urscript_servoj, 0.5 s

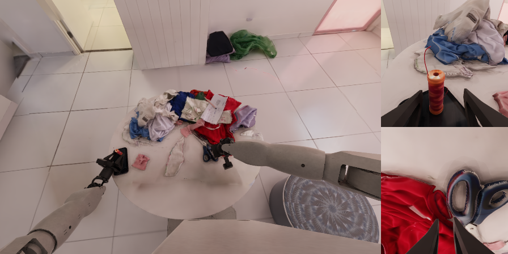R joints -42 -38 90 91 80 28 47, 460 -81 50, 25 7 -97, -31 95 -1, 17. L joints -5 49 -39 -55 68 -48 29, 446 491 40, 94 -33 -10, -33 -94 6, 51. Torso joints -226. Base. Head 0 62. Camera 162 60 894, 47 2 -88, 0 -100 -2
servoj([-0.7288, -0.6711, 1.5760, 1.5960, 1.4006, 0.4967, 0.8204]) # right
rq_move(206) # right
servoj([-0.0852, 0.8604, -0.6893, -0.9600, 1.1811, -0.8437, 0.5043]) # left
rq_move(111) # left
set_torso([-0.226])
set_base([0.000, 0.000, 0.0000])
set_head([0.0000, 1.0807])

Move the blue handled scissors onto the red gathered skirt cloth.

rq_move(201) # right
servoj([-0.0804, 0.8623, -0.6816, -0.9599, 1.1872, -0.8476, 0.5043]) # left
rq_move(109) # left
set_base([0.000, 0.000, -0.0002])
